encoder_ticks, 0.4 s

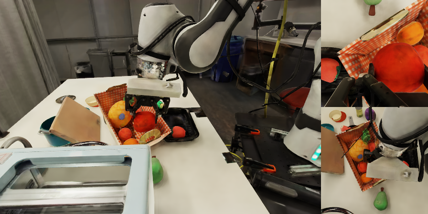R joints -3 12 15 -131 -11 153 93, 563 116 121, 17 0 -98, 93 32 16, 70. Camera 391 572 434, 22 -85 -48, -97 -24 -2
2014,2188,2217,559,1918,3785,3105,70

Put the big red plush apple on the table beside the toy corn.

2004,2088,2230,565,1997,3682,3033,30
